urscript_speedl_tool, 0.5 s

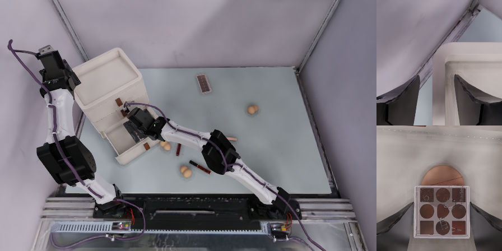R -241 913 524, -51 67 54, 74 1 68, 69. L -503 677 609, -53 51 68, 79 -1 61, 45. Camera 949, -2 86 51, 100 2 0

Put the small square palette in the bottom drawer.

speedl(in_tool([-0.001, -0.001, 0.001, 0.00, 0.01, 0.01]), a=5) # right
rq_move(67) # right
speedl(in_tool([0.000, 0.000, 0.000, 0.00, 0.00, 0.00]), a=5) # left
rq_move(121) # left
